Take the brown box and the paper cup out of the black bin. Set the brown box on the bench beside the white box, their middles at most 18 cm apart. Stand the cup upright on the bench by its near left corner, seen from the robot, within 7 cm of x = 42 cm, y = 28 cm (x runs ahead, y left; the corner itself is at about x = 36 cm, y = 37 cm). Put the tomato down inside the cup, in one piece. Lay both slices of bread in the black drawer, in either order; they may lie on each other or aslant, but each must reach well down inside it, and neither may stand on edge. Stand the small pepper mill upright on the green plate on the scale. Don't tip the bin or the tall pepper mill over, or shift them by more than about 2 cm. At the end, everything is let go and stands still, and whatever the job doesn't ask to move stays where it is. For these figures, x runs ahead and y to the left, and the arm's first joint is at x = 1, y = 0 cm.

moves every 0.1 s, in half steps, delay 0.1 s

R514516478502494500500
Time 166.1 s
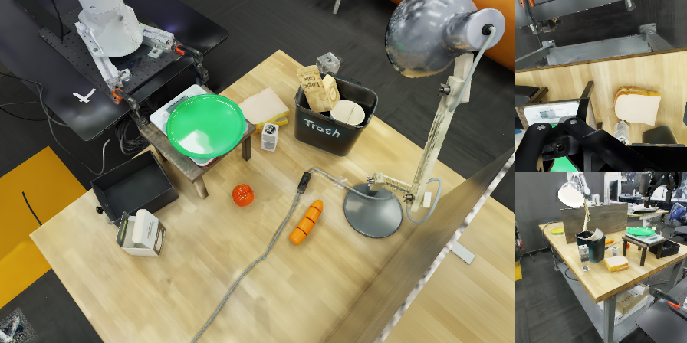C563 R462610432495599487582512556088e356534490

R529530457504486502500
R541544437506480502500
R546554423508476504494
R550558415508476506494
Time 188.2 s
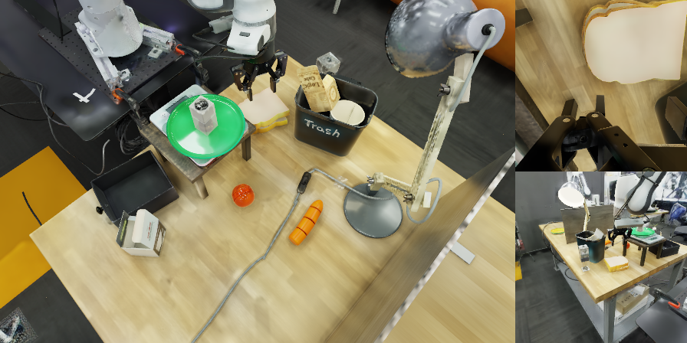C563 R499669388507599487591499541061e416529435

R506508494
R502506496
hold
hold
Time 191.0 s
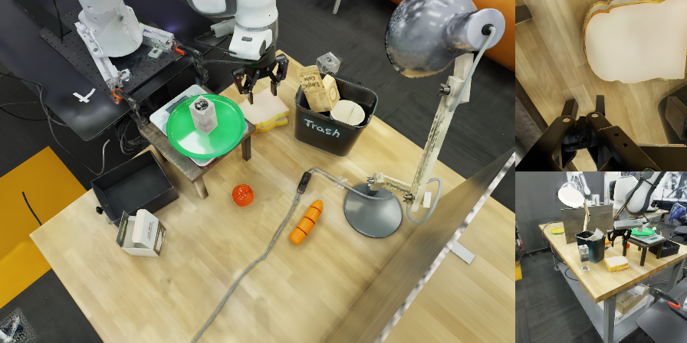C563 R499672387505599487591501541061e418530433

R533590449
R535578455
R535586461
R535590465
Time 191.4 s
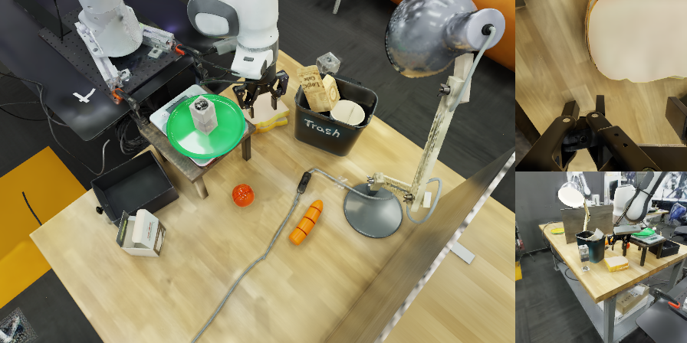C563 R500681382505599488591501541061e423535427

R529594471
R526598477
R522594484
R520586488
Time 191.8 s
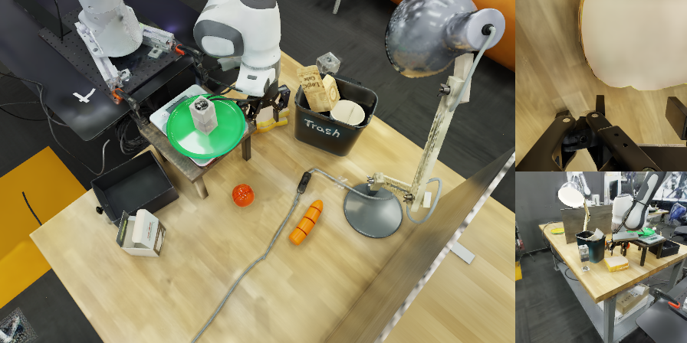C563 R501691380505599488591500541061e430542422

R518562490
R516542492
R508524506
R498520520
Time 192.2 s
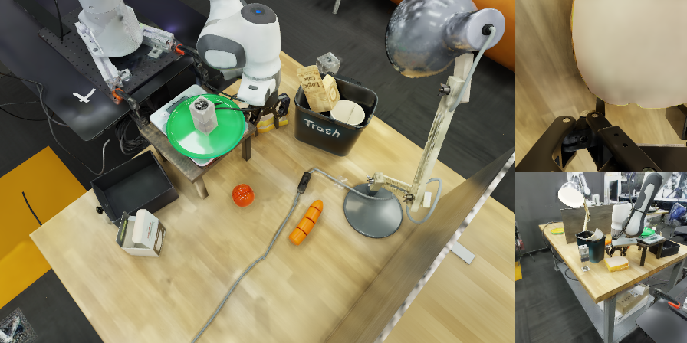C563 R502698380505599488591500541061e434546420

R489520540500500500500
R477518558504500502500
R467518575508496504500
R462518583512494506500
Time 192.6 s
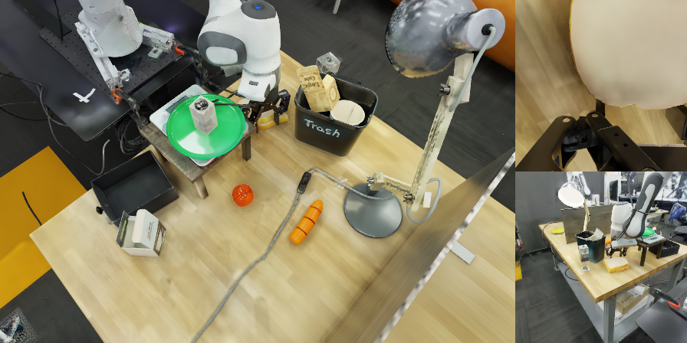C563 R502698384505599488591500541061e434545422

R466518583514480508500
R472518581516468508500
R471518575516458510500
R471518571514452510500
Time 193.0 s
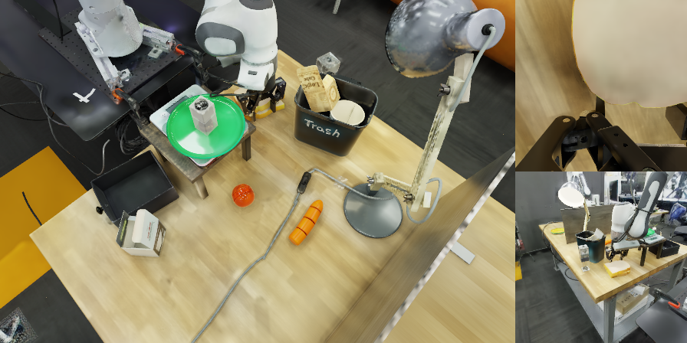C563 R500698395504600493586500550061e433543423

R469518569512450510500
R465518569510448510500
R461518569508446508500
R457518567504446508500
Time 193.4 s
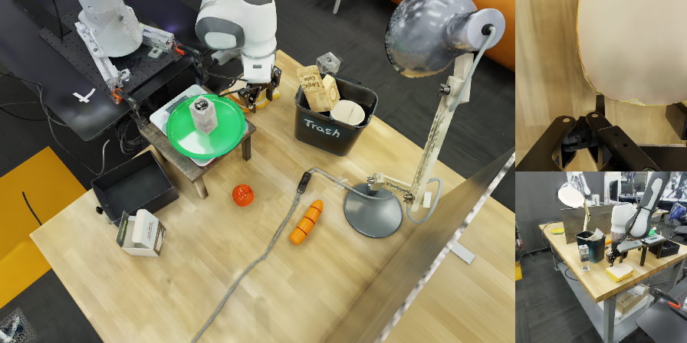C563 R498698404503600498572499569061e430542422

R453516561504448506500
R453516559504450506500
R461514543504464504500
R469512529504478502500
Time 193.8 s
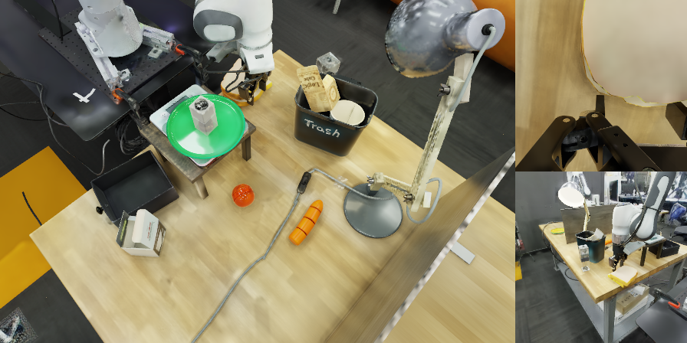C563 R495698412501600499553501585061e429540424

R482482512502488502500
R494452502498492504500
R496412502484496510500
R496378502468498517500
